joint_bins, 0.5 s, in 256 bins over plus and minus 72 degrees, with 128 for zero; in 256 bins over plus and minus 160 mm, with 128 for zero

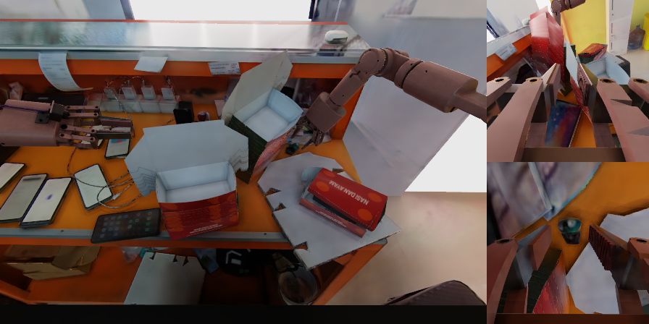R joints -4 75 13 -24 96 68 65, 663 -190 53, 25 29 -92, -66 -65 -38, 46. L joints 44 19 -52 -105 -143 40 77, 444 252 276, 24 -93 -27, -94 -16 -30, 22. Torso joints 81. Base. Head 0 46. Camera 58 0 575, 69 0 -72, 0 -100 0

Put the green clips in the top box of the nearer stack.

127 129 129 130 128 127 127 143 128 128 128 128 128 128 128 71 128 128 128 128 128 128
